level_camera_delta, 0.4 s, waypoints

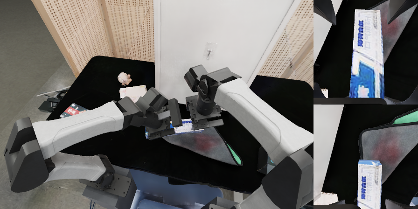R 124 543 360, 14 96 26, 15 24 -96, 74. L 0 603 351, 51 81 28, 13 24 -96, 52. Camera 725, -1 78 62, 100 1 0

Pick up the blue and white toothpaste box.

R500541503499503501500 L502497501501500499478
